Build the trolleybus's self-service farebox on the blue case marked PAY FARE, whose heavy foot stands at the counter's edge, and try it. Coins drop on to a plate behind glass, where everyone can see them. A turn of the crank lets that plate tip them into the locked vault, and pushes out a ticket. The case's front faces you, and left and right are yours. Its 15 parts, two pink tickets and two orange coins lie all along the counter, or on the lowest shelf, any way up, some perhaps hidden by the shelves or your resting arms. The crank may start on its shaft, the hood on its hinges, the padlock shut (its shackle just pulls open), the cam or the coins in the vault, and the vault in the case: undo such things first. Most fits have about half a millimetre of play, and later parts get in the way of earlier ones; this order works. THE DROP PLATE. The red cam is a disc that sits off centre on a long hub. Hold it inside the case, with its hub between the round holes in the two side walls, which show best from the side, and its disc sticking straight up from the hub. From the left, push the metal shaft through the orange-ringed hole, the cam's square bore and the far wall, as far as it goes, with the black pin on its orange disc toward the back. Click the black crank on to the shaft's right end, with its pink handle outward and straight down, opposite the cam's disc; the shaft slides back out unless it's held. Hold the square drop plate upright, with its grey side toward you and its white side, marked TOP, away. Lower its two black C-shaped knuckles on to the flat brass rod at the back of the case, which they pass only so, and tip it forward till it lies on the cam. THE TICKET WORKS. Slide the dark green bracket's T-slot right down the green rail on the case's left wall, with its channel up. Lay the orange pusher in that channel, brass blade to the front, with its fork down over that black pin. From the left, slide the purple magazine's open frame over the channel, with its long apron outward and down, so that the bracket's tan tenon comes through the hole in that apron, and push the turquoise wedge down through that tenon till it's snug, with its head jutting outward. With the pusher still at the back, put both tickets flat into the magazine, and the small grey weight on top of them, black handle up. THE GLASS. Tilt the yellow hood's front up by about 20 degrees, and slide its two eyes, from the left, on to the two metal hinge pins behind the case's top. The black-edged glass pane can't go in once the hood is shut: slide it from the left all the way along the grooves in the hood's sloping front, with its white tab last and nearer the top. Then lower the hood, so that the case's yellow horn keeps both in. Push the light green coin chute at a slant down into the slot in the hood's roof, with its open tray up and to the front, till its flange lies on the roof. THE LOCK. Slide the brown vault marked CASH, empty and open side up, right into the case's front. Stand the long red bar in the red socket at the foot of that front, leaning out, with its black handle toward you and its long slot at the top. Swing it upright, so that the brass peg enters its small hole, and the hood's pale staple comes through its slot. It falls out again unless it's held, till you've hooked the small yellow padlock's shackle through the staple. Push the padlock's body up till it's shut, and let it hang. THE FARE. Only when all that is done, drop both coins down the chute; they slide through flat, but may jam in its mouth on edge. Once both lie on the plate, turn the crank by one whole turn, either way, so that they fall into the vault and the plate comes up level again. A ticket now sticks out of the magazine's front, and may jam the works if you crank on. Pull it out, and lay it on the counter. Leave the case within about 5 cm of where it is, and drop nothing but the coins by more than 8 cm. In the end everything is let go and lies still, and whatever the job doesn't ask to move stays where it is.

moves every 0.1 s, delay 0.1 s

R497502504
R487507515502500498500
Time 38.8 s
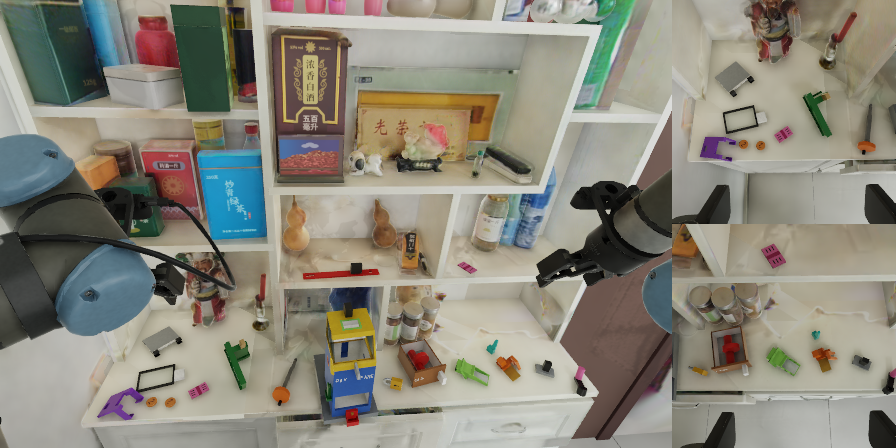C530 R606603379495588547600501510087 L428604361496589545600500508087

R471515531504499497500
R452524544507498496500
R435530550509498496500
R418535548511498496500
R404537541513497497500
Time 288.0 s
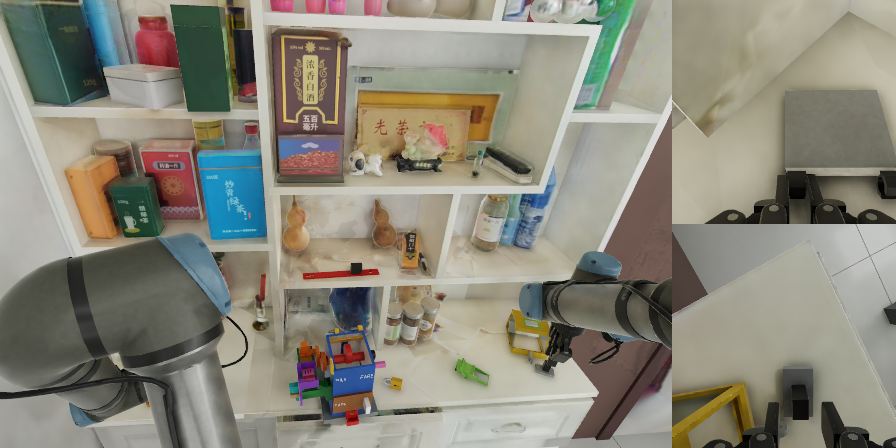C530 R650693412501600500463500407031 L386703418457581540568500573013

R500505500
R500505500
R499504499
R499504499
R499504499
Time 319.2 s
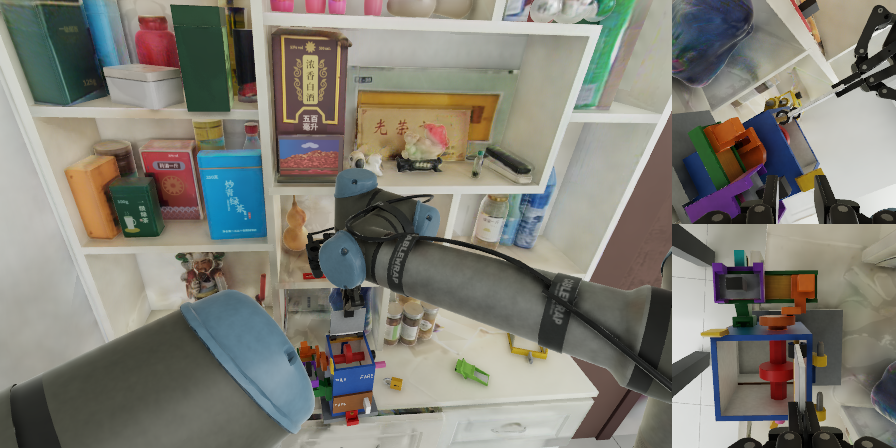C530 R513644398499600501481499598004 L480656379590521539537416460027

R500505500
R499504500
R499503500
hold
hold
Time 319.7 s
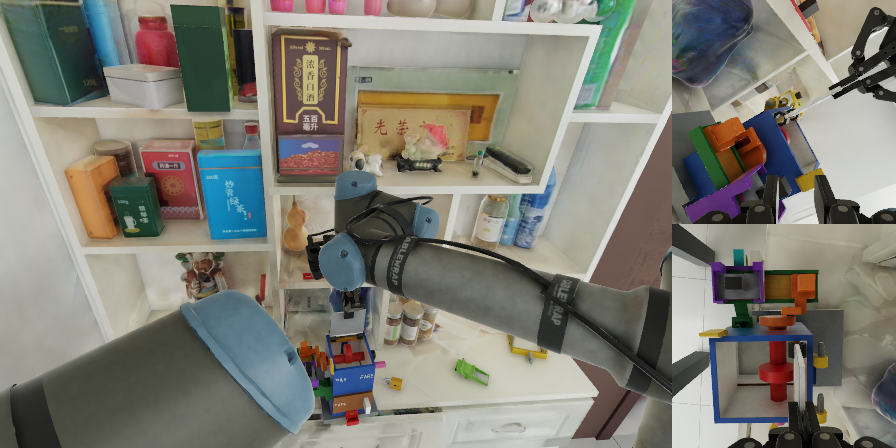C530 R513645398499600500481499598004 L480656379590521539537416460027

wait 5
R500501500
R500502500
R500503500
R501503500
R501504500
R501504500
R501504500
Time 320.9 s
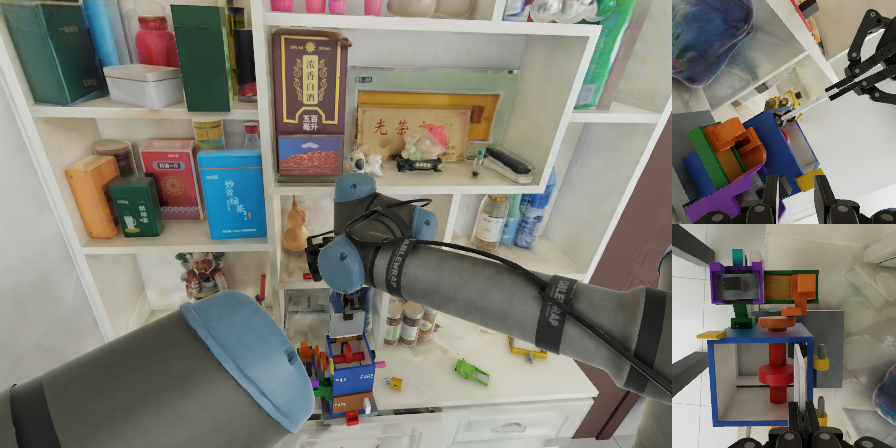C530 R513646398499600501481499598004 L480656379590521539537416460027

R501503500
R501503500
R501503500
R501502500
hold
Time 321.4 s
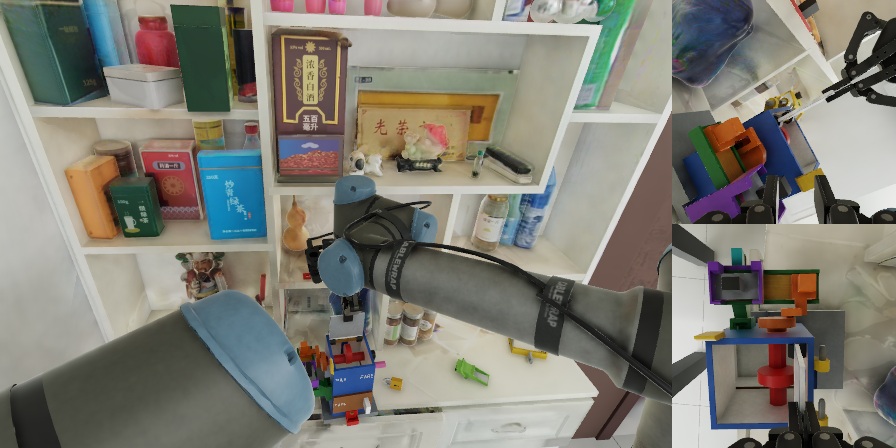C530 R513647398499600501481499598004 L480656379590521539537416460027

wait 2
R501500499501500499495
R501500499502500499495
R501500498504500500495
R501500497505500501495
R501500497506500501495
R501500497505500501495
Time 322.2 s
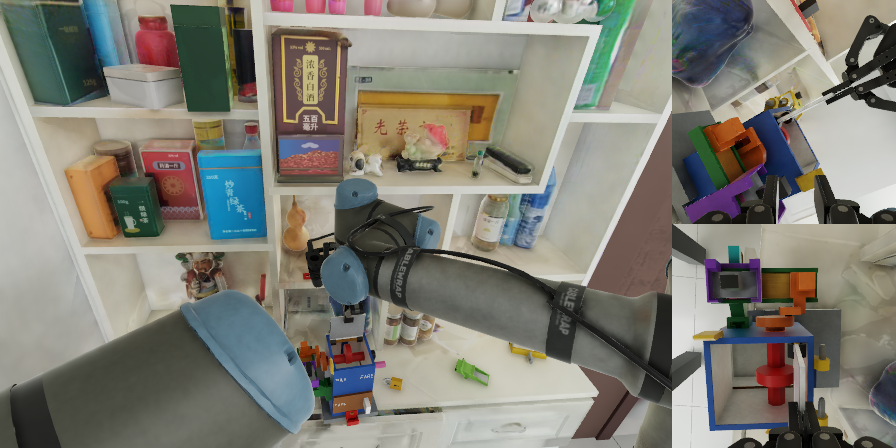C530 R513647397499600505481495598004 L480656379590521539537416460027

R501500497505500501495
R500500497504500500495
R500500497504500500495
R500500498504500500495
R501500497504500501495
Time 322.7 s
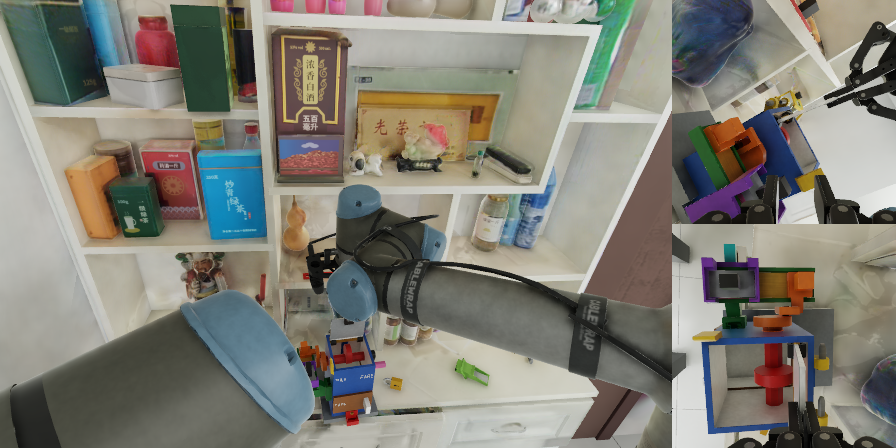C530 R513647396497599512481488597004 L480656379590521539537416460027

R500500497504500501495
R500500497504500501495
R500500497504500501495
R500500497505500500495
R500500497504500500495
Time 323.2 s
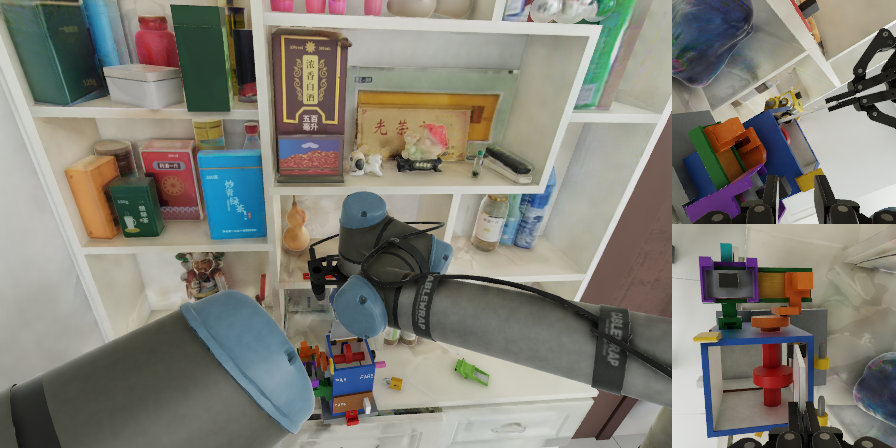C530 R513648395496598518481481596004 L480656379590521539537416460027

R500500498
hold
hold
hold
R500500497504500501495
R500501495508500502495
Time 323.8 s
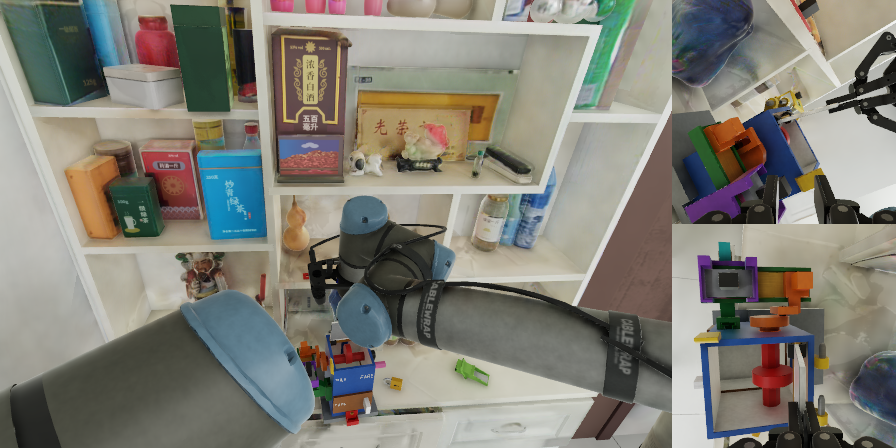C530 R513648395496598521481478596004 L480656379590521539537416460027

R501502492514500503495
R501503491517500503495
R502504490519500503495
R502505490519500503495
R502505490519500503495
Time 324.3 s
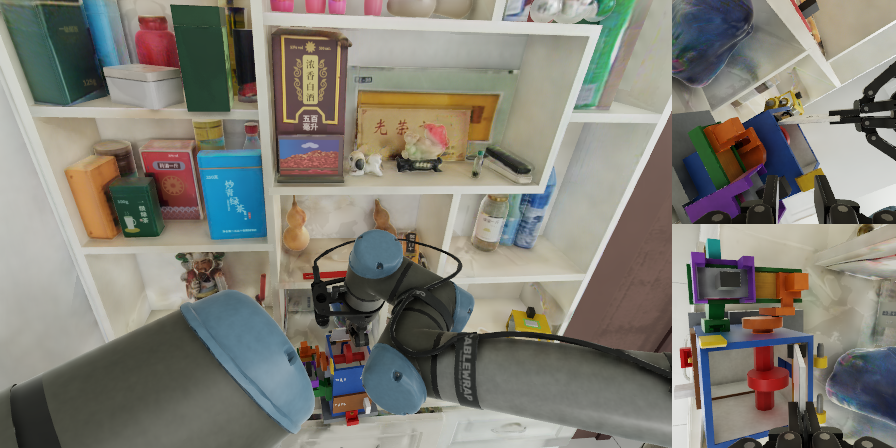C530 R514649391491590543483456588004 L480656379590521539537416460027

R502506490520500503495
R501504494513500502495
R501504494512500502495
R501504495512500502495
R501505494512500502495
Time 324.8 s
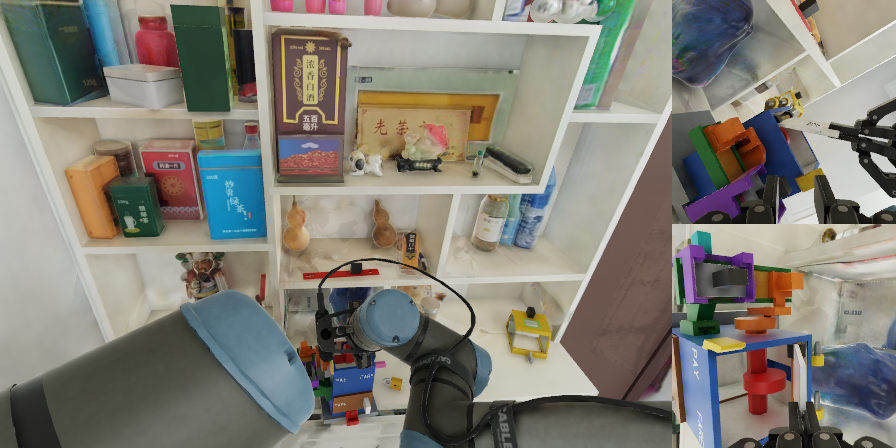C530 R515651388487576563485436575004 L480656379590521539537416460027

R501504496511500502495
R501504496511500502495
R501505495512500502495
R500503497508500501495
R500503497507500502495
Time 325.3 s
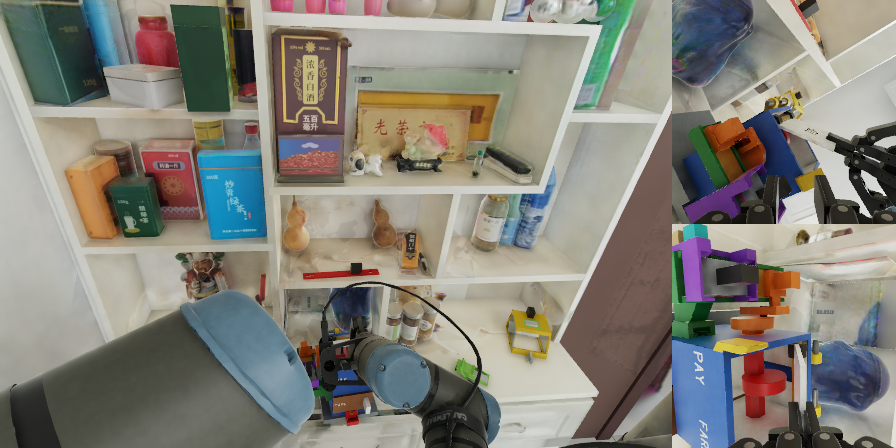C530 R515653386485563576487423562004 L480656379590521539537416460027

R500503497508500502495
R500504497509500502495
R499503498508500501495
R500503498506500501495
R500503498506500501495
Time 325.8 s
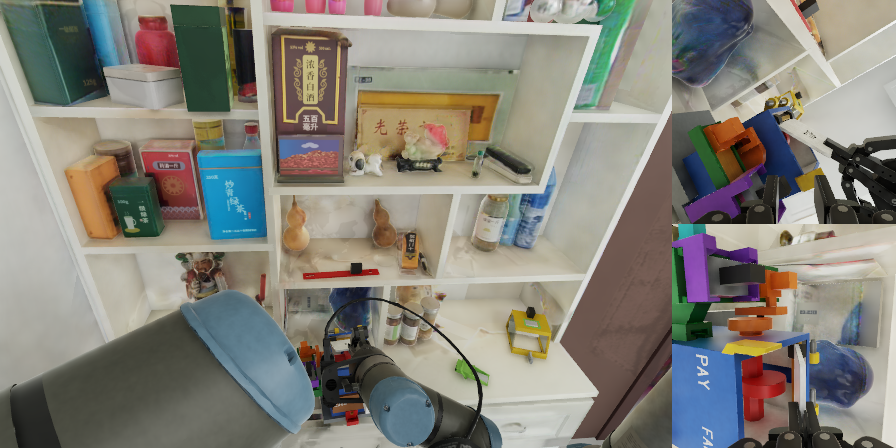C530 R515655385483554583489416552004 L480656379590521539537416460027

R500503498506500501495
R500502498506500501495
R500502498505500501495
R500502498504500501495
R499502499504500501495
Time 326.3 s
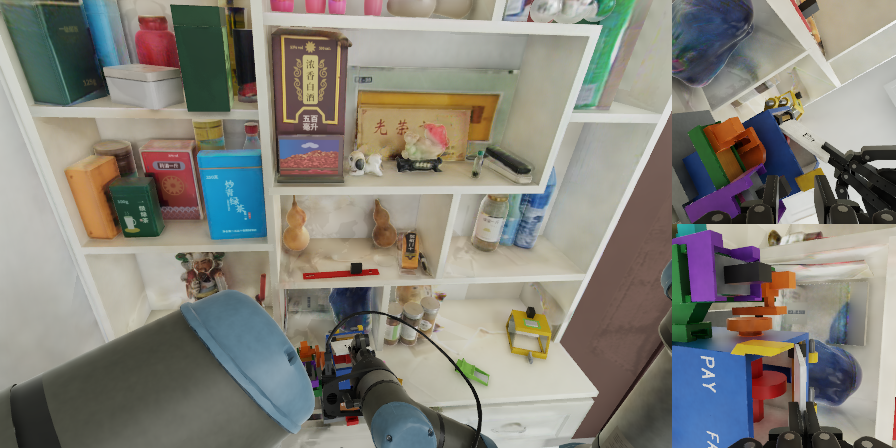C530 R516656384483546587491411545004 L480656379590521539537416460027

R500502499504500501495
R500502499504500501495
R500501499504500500495
R500501499504500500495
R500502499504500500495
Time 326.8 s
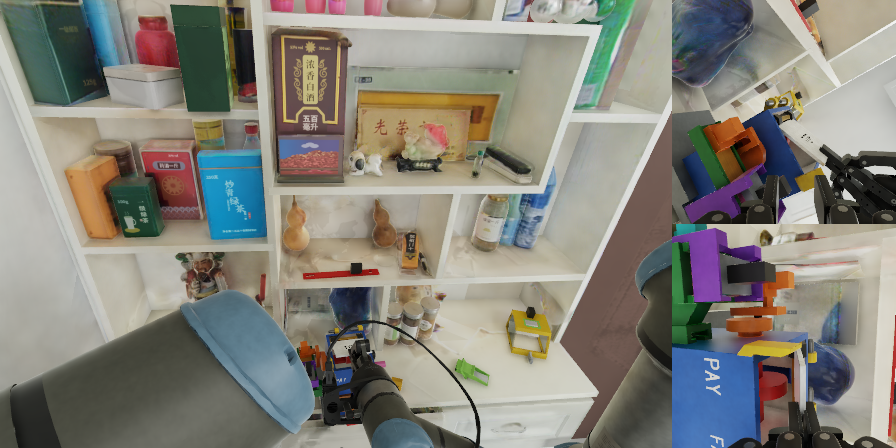C530 R516657384482541590492409540004 L480656379590521539537416460027

R500502498504500501495
R500502498504500501495
R499501499504499501495
R499501500
hold
